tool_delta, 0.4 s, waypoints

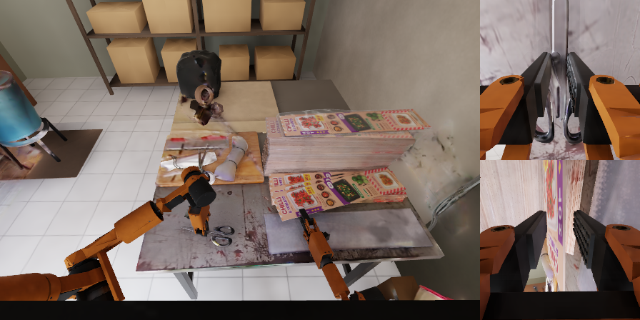R 238 782 433, -16 22 96, 6 97 -22, 26. L -128 788 374, -1 100 0, 19 0 98, 15. Base. Camera 834, 0 74 68, 100 0 0

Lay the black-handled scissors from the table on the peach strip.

R500500500500500500501 L573458468500500477485 B500500500
